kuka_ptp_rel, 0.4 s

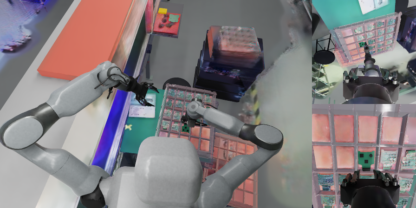R joints 45 39 -92 106 -17 24 -63, 474 -202 75, 17 -1 -98, 10 100 0, 43. L joints 84 56 -65 -100 96 1 -57, 431 12 442, 7 -65 -75, 92 -24 30, 73. Camera -49 -9 1244, 49 2 -87, 7 -100 2

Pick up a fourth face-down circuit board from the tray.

R: PTP_REL {A1 -1.43, A2 0.27, A3 -0.39, A4 -0.39, A5 -1.50, A6 -0.68, A7 1.27}
R: GRIP(0.0)
L: GRIP(74.5)
